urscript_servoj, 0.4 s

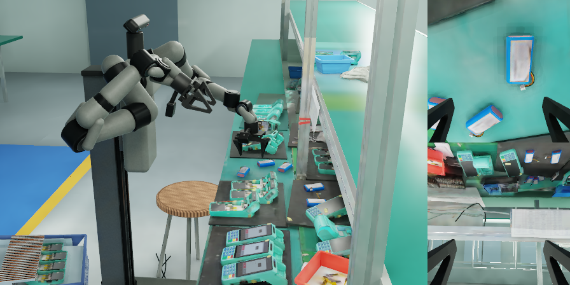R joints 51 70 127 -142 5 -67 -68, 280 -261 400, 80 -3 -60, 3 100 -1, 89. L joints -21 58 -41 -130 -39 33 -81, 401 155 86, 4 -6 -100, -96 28 -6, 89. Camera 448 -1751 828, -10 93 -34, 99 10 0
servoj([0.8826, 1.2270, 2.2118, -2.4850, 0.0812, -1.1740, -1.1944]) # right
rq_move(3) # right
servoj([-0.3591, 1.0095, -0.7160, -2.2743, -0.6739, 0.5702, -1.4152]) # left
rq_move(3) # left

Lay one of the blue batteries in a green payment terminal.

servoj([0.8842, 1.2363, 2.2186, -2.4824, 0.0928, -1.1662, -1.2060]) # right
servoj([-0.4230, 1.0004, -0.8511, -2.2681, -0.7136, 0.6640, -1.4259]) # left
